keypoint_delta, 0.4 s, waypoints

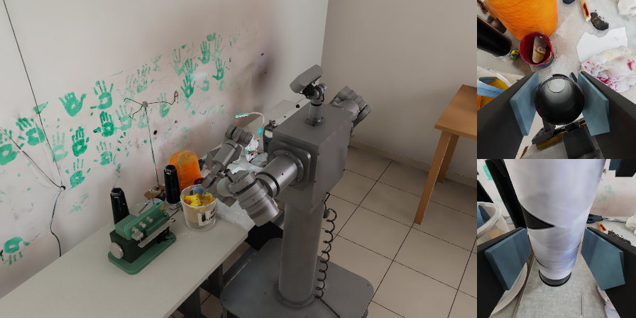R -83 1188 1549, -79 35 50, 54 1 84, 55. L -89 1125 1556, -21 93 31, 82 0 57, 38. Camera 1314, 0 56 83, 100 0 0

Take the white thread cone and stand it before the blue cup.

R503502502491499483507499513 L500500500489500493510500507
